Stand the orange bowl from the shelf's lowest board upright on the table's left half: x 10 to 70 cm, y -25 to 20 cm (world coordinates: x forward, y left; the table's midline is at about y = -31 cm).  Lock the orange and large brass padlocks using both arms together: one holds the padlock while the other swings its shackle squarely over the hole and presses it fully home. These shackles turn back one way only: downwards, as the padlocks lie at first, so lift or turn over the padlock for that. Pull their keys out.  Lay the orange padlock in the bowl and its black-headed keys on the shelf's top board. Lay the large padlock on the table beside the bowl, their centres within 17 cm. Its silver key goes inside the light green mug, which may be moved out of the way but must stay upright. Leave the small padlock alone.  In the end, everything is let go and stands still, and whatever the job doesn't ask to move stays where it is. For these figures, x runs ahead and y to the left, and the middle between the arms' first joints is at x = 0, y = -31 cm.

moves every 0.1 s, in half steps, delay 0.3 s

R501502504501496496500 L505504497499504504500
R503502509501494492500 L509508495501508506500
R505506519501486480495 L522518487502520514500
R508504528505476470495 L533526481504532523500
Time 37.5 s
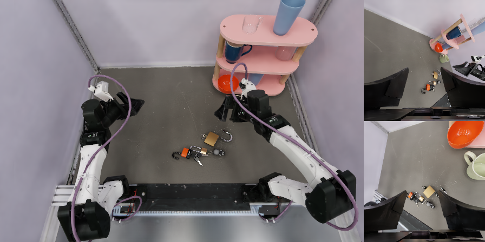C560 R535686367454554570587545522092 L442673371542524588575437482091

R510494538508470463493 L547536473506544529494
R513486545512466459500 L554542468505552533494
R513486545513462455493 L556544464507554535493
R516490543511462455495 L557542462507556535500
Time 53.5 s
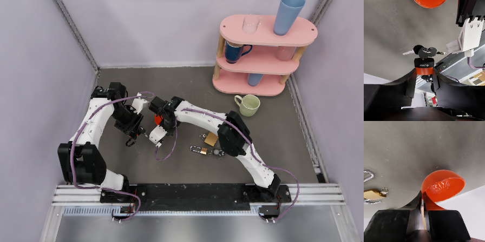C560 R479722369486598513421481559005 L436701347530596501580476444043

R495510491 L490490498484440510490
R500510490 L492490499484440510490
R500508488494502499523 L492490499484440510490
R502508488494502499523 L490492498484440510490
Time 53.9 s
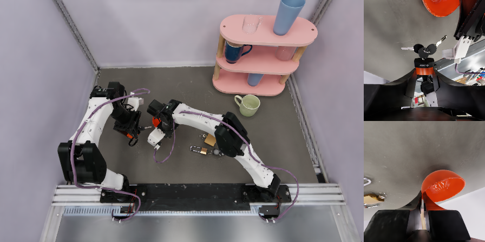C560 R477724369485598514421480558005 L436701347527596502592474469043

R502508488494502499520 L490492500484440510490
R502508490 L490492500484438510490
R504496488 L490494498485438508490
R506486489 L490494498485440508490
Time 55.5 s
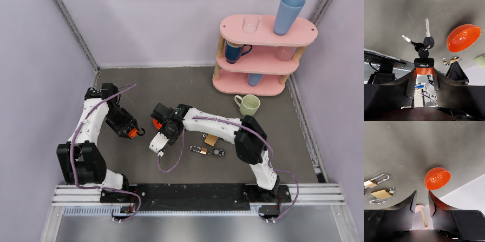C560 R478710357471594517421466551034 L437700349519598502567485572043

R440392480541482563507 L489496480487452508490
R444388481541482563500 L491496478487462508490
R446386481541484563506 L491496478491474509490
R448382482541484563500 L491496478491484507490
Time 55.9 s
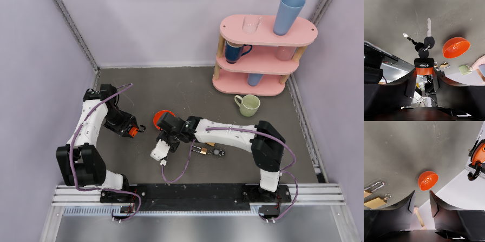C560 R474705350451584524426445539041 L437700350517598503546489588043

R459394493532490552500 L490496476493492507490
R458398497531490549500 L492494476493496507490
R457404501529492547500 L490496476495498507490
R465416501526494541500 L490494476495498507490
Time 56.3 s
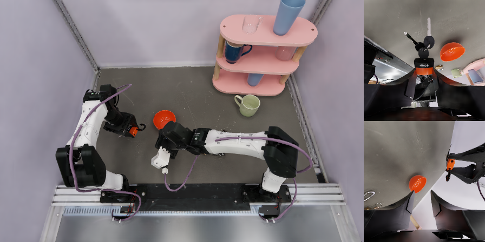C560 R469699344432568528437427525047 L437700350516599503535491593043

R467426505521496534500 L491496478495498505490
R468430511518498529500 L494498485495500503490
R469438517514500525500 L495500491
R471452516513500518500 L498502498
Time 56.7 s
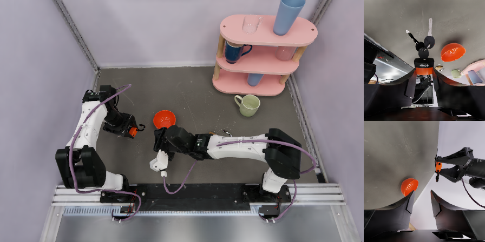C560 R464696343423556530446417517047 L436699349515599503534492594043

R473460516512500516500
R471464516512500514500
R469460517510500516500
R469454517510502516500
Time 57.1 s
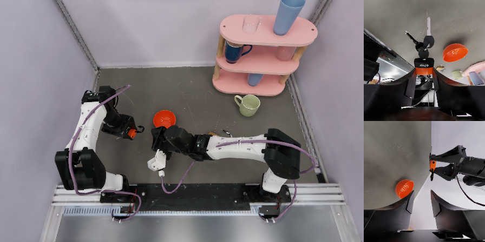C560 R462693343419551530451414514047 L435699347513599501534495594043

R473448516510502516500
R475442516511502518500
R479442515511502518500
R480442513512500516500
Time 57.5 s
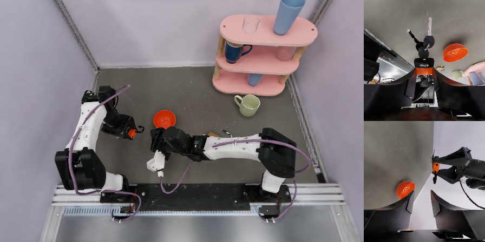C560 R460696343420552530450415514047 L435699347513599501534495594043

R482444513510502516500
R482446513510502516500
R484450512510502514500
R491464509507500509500
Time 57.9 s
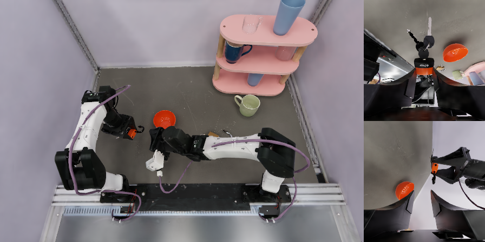C560 R459695344419551530451414513047 L435699347513599501534495594043

R497482506505500505500
R502492502
R504498503
R504500503
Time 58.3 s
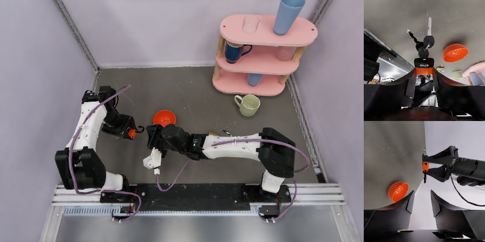C560 R457689345416545532456411510047 L435699347513599500534495594043

R504502501
R504502501
R504502501
R504502501
R504502501
hold
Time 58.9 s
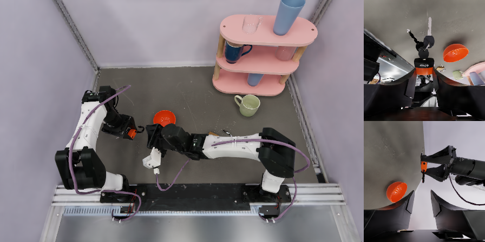C560 R456689345416544532457410509047 L435699347513599500534495594043

R504502501
hold
R504502501
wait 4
R492506501496502501500
R483510505493504503500
R466516513493506505500
R448524522491508507500
R435528526493508505485
R435528528493506505485
R448518522495504505483
R459510518497504506493
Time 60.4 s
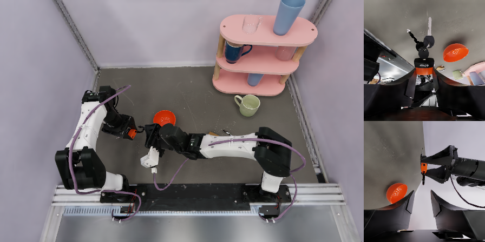C560 R453690346416544533457410511045 L436699347514599500534495594043

R470504511497502506495
R476502508497502506500
R482502509497502506500
R483502507497502506500
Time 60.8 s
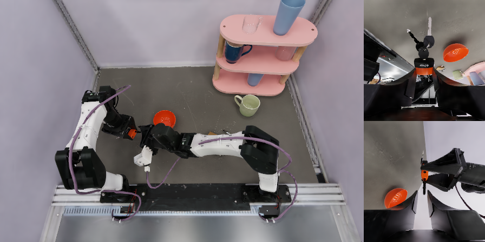C560 R448694348417545533457411513027 L436699347514599500534495594043

R483504505497502506500
R481504505
R485504504497502504474
R489502504500502502474
R496498501500500502483
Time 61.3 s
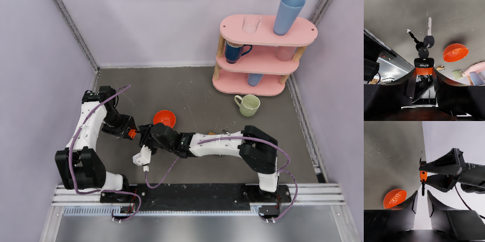C560 R447694349416544533458410513027 L436699347514599500534495594043

R500500500500500500495
R500500502500500500495
R498500500500500500494
R509494495
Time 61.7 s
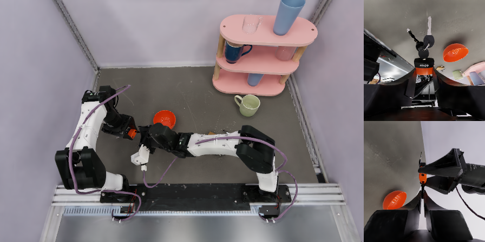C560 R445694349416543534459410514007 L436699347513599500534495594043

R522490491
R522490491489506504494
R521490493476512510494 L500498500
R521490493452524519494 L498496500
R521490495433532526494 L498494502
R521490493412542535494 L497492504
R519488493394550540494 L497490508
R518488491379556546494 L498490510
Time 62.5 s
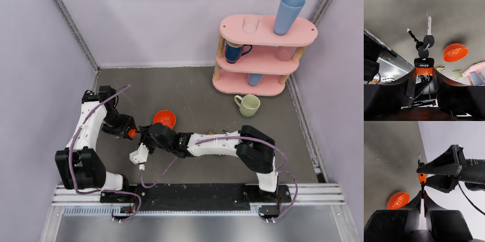C560 R445694349416542534466410527007 L436699347513599500534495594043

R518490491371560549494 L498492510
R518492491364562552494 L500494510
R518492491362562553494 L500498510
R516492490360562555494 L500500510
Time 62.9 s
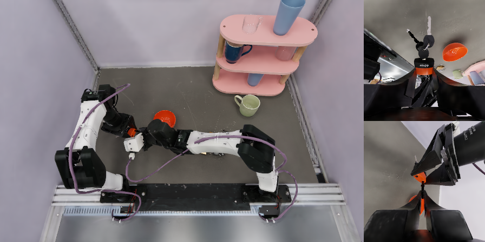C560 R445694349416541535494428569007 L435698347513599501535495594043

R516492490358564555494 L502502510
R516492490358564555494 L502504510
R516492490358564555494 L502504510
R515490492362562551494 L502506510
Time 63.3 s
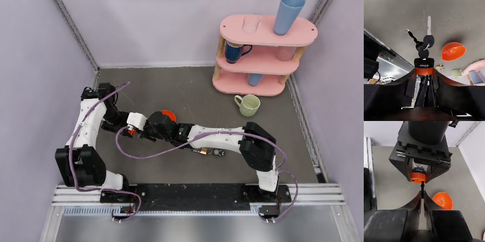C560 R445693349416541535532484594007 L436697349514599501535494594043

R515492492366560552494 L500508510
R515494492379556546494 L501512508
R515496492390550543494 L501512506
R517496493410542534494 L501512506
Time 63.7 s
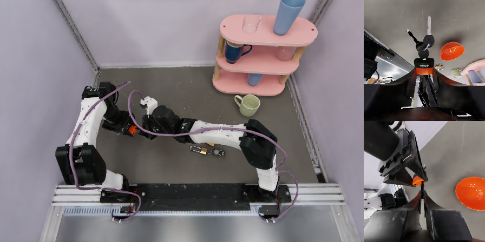C560 R445692349416542535553550568007 L436697350515599501534494594043

R517496493425534529494 L499510504
R519496493442526521494 L500510502
R519498493455520515494 L500510500
R519498493470512509494 L500510500
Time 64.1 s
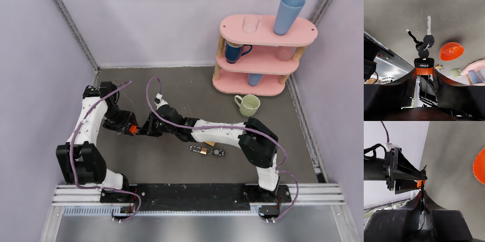C560 R445692349416542535551584520007 L437698351515599501535494594043

R521500493483506503494 L502510500
R521500493492502501494 L500510500
R522500491 L500510500
R520500491 L500510498
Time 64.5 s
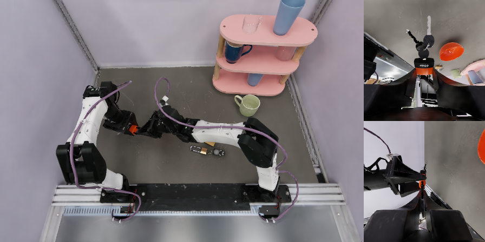C560 R445692350416542535544590497007 L437698351515599501535494594043

R520498491 L498508498
R517494493 L496504499
R513492494 L493502503
R509492495 L491500505
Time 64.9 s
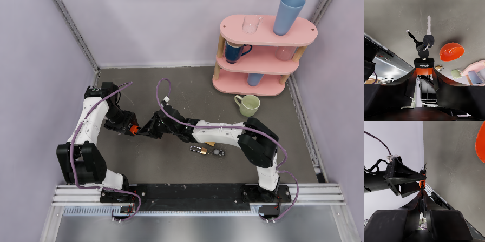C560 R445693350416543535543590494007 L438699351514599500534495594043

R507492497 L489500504
R504494499 L489500506
R504494499 L487502506501498506490
R504494499 L487502506501498506490
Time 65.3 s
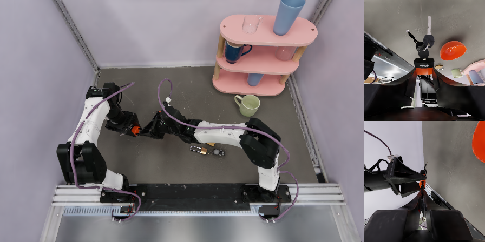C560 R447693349417543535544590494007 L439699350516599499535495594043

R491500503 L487502506503498507490
R481506507 L487502506503498507490
R472510510 L487502506503498507490
R465512515 L487502506501498506490
R463514514 L489502506
R463514514 L491500505
R470512511 L500498502500500500490
R472508512 L504496499
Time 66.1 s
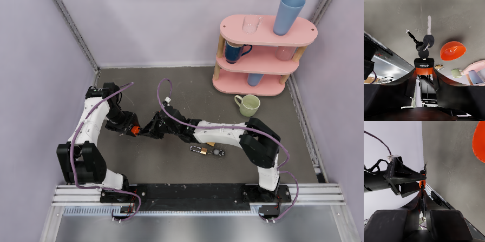C560 R446693349417543534544590494007 L438699350515599500534495594043

R472508510 L506496499
R472508510500500502494 L509494497
R474508510 L509494497
R474508510497502504494 L510494498
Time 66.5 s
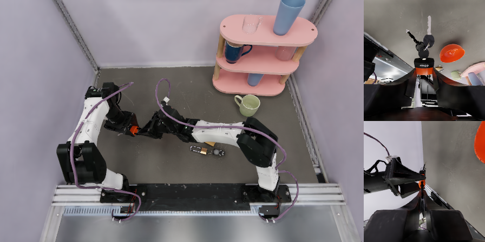C560 R445694350417544534544589494007 L437699351513599500533496594043

R474506510 L510494498499502494490
R474508510 L511494496499502494490
R472508510495502503494 L511494496499502494490
R472508510495502503494 L513492496499502494490
R476506510495504505494 L515492494499502492490
R485504506495504503494 L519492493498502490490
R491502503 L522490491498504488490
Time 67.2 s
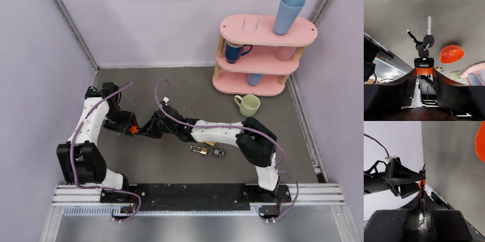C560 R444694350417544534544589493007 L436700351511599501533496594043

R493500503 L524490492498504488490
R495500503497502504494 L524490492498504488490
R497500504 L524490492498502488490
L521490493498502488490
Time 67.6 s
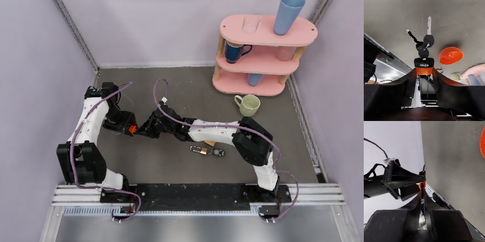C560 R442695351417544534543590489007 L435700352510600501533496594043

R498500502497502504494 L521490493498502488490
L521490493498502488490
R498500502495504503494 L522490491498502488490
R498500502495504503494 L524490492498502488490
R498502502493504503494 L524490492498502488490
R497502504493504505494 L524490492498502486490
R497502504493506505494 L524490492498502486490
R495502503495504503494 L526490490496502485490
R496502501498502502494 L528488490497502483490
R495502503502500500494 L528488490497502483490
R497504504504500501494 L528488490497502483490
R502502502 L526490490496502485490
R508498499 L519494493498502490490
R514496498 L513496494499502492490
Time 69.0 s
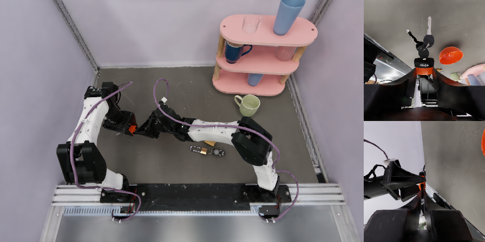C560 R441695351416543534542590489007 L435700352510599501533496594043

R519494495 L511496496499502494490
R524492492 L507498497501502496490
R522492491 L507498497
R526492488 L504500499
R530490489
R528490488
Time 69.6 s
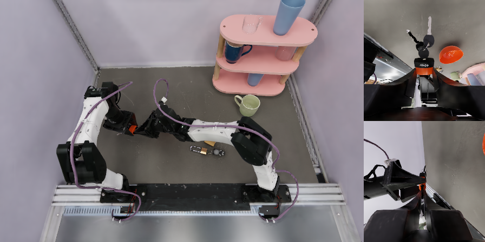C560 R441694351416543534541590489007 L436699351511599501533495594043

R526492488
R522494487 L496502501
R522494487 L495502503
R522494489 L495502503
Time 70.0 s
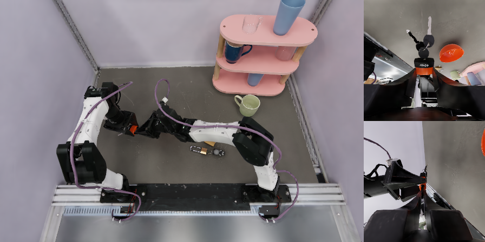C560 R442694351416542534541591490007 L437699351513599500533495594043

R522494489 L496502501
R520496489 L494504501
R513498492 L488506502503500509490
R509500493 L483506503502500510490
R505502495 L481508503502500512490
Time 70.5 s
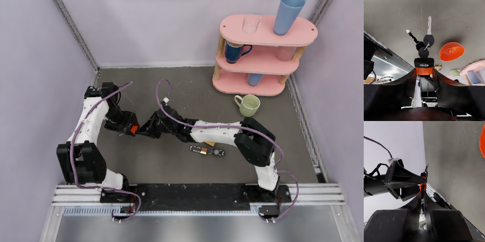C560 R443693351416542535541591490007 L438699351516599500533495594043

R505502495 L481508503502500512490
R498506500501498496520 L481508503502498512490
R490508502501498496520 L481508503502498512490
R499504504501498496519 L481508503502498512490
R507500507 L490504498499500506490
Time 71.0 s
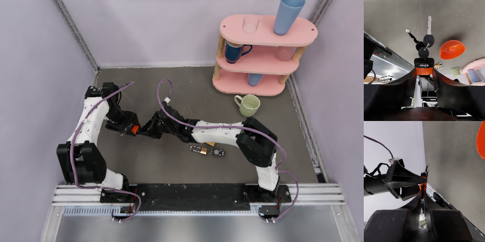C560 R444693350416542535541591490007 L439698350518598499534494594043

R530490517498496498500 L497502493
R551482524 L501500492
R571482539491488503500 L509498493498510498490
R578488547487480504500 L515496494501518496490
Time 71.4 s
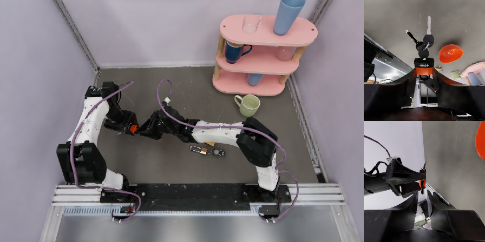C560 R445693350416542535541590490026 L437699352512599502534494594043

R572500546481468507500 L525494494505532497490
R569514537475460506500 L535490495507542495490
R561518526470452509500 L545488499509552495490
R553516521470448511500 L546484501511554494490
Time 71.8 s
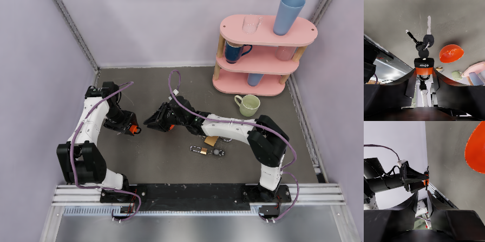C560 R455686358414539532537592489026 L436699352512599502537494593043

R534520513468446513500 L545482507511556492490
R519528509468444513500 L547480511513556492490
R504538499466444513500 L550478516514558490490
R497544493465444515500 L552482514512558490490
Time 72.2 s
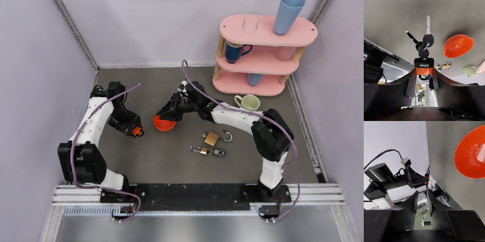C560 R466685365408536514533593484026 L441699350512599501556493583043

R497542493465448515495 L552482514512558490490
R499540496465452515495 L552484514512558490490
R503534496472462510495 L550482514512556490490
R505528497477470506500 L548482514510552489490
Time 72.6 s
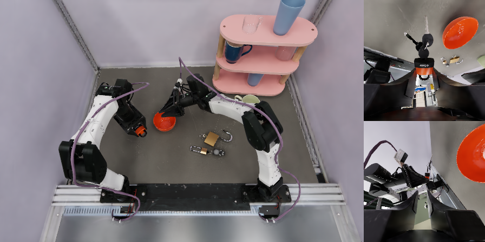C560 R467687368405528489530593480026 L446697350513599503575488565043

R505524497481478503500 L543484513508542489490
R504522501486484502500 L539486512508538489490
R503526505488490500500 L537488510506534491490
R503530507488494498500 L539486510506534491490
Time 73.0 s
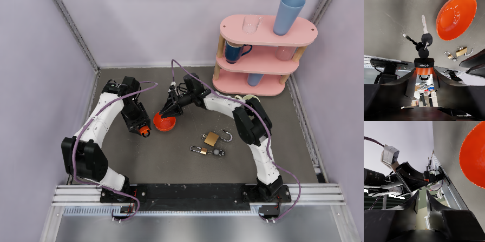C560 R466689367406521471528593475021 L450696350515599503588485544043

R503532509488494498500 L537486512506530491490
R503532509488496496500 L535488510504526490490
R503530509490496496500 L531488507504524490490
R501522506492498497500 L529490507502518490490
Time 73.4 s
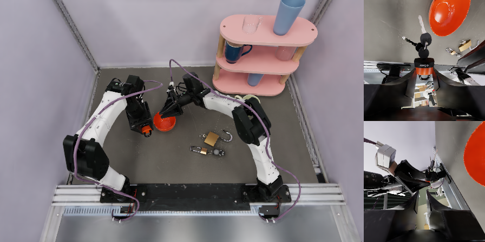C560 R466688366407519468527593475021 L453695351516599503594483530043

R502506502 L527490506502514490490
L523490508502508490490
R500494498 L523490508501506492490
L523490508501506492490
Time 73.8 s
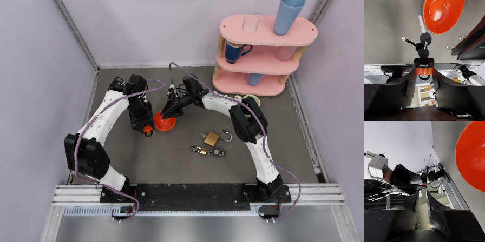C560 R467692368408519465529591471021 L454695351517598503596483522043

L523490508501506492490
L521492507499504492490
L514496504499502494490
L506500503
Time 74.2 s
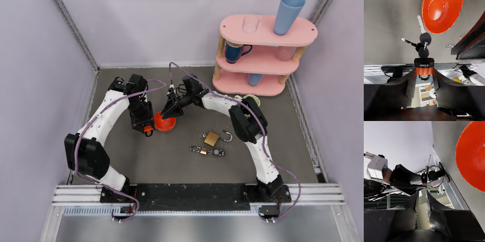C560 R467692367408518465529591471021 L455695351518598504596482521043

L502500500
hold
hold
hold
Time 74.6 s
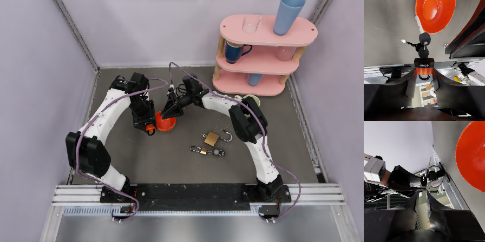C560 R467692367408518465529591471021 L457694352521598503596479519043

R490500498502502502500
R482504497503504507500
R468508495505506509500
R457514491504508511500
R449516490503506507500
R444520485501504504500
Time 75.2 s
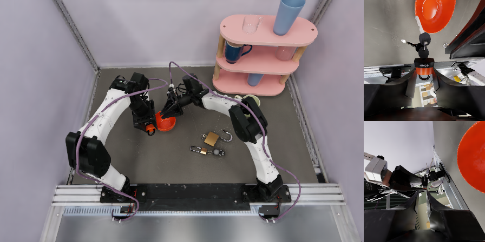C560 R466692368408517466527592472021 L457694352521598503596479519043

R449526488
R455528493496506497500
R464522500498506498500
R467514503500506498500
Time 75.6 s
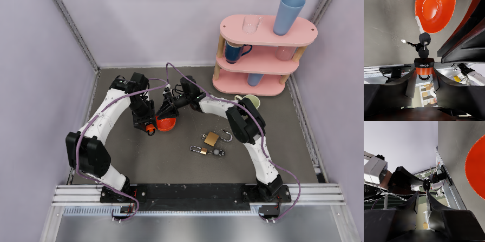C560 R461691366407513466522594475021 L457694352521598503596479519043

R473510504
R479510505
R481512503
R483512503
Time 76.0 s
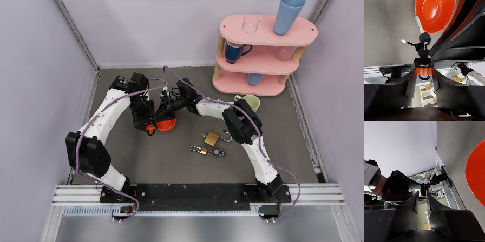C560 R458693365407514467523594474021 L457694352521598503596479519043

R483512503
R486512502
R490508500498502500480
R494502501500502500480
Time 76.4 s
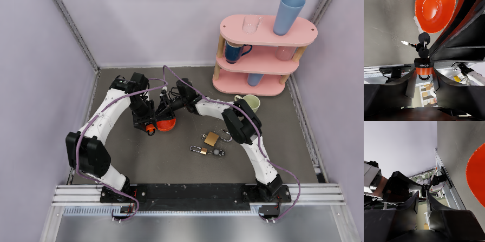C560 R457693365406514468523594474021 L457694352521598503596479519043

R498498502500502502487
R500494502
R500494500
R502494500
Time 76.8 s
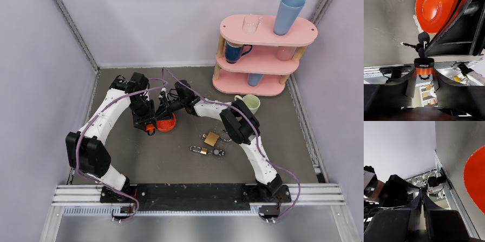C560 R456695365406515468524593473004 L457694352521598503596479519042

R501496504500502500497
R500498510502504500497
R499502518504506501497
R498504526506508501497
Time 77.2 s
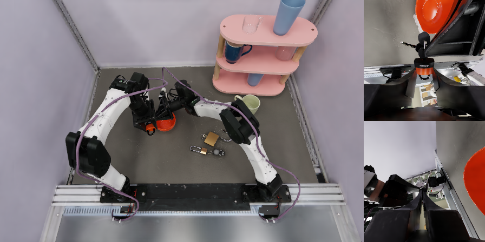C560 R456695365406514468523594474004 L457694352521598503596479519043

R497506532508510501497
R496508538510512502497
R496508540512512500497 L503500496
R495510544514514500497 L503500494
R497512546516514499497 L505500495
R498514548518514499497 L505500493
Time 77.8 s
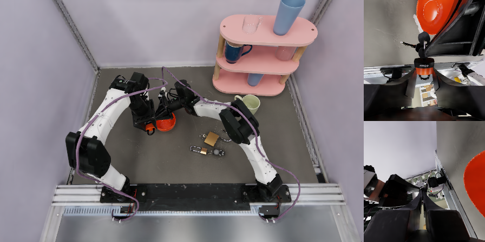C560 R455695366406513469522594475004 L457694352520598504596480519043

R498516550516514499497 L507500493
R498518550515514496497 L507500491497502495490
R498518550505514495497 L507500491497502495490
R498520548497516493497 L506500491
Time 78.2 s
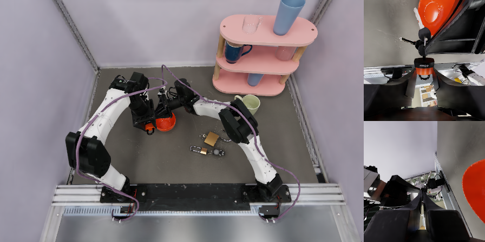C560 R454695368405513470520596479004 L456694353519598505596480519043

R500518540495514493497 L505500493
R500518536491514493497 L503500494
R503514531489508494497 L492504499
R506510529488506496497 L488506500501500508490
